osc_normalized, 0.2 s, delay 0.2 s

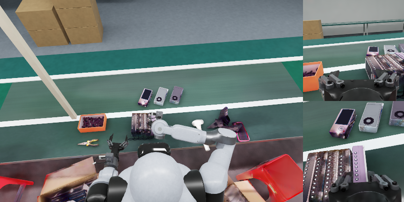R 513 -29 81, 58 7 -81, -7 -99 -14, 34. L 416 201 129, 95 -16 -28, -17 -99 0, 90. Camera -113 8 1256, 57 -3 -82, -8 -100 -2

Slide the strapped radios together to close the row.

[0.003, 0.001, 0.005, -0.008, 0.007, -0.001, -0.10, 0.000, 0.000, 0.000, 0.000, 0.000, 0.000, -1.00]
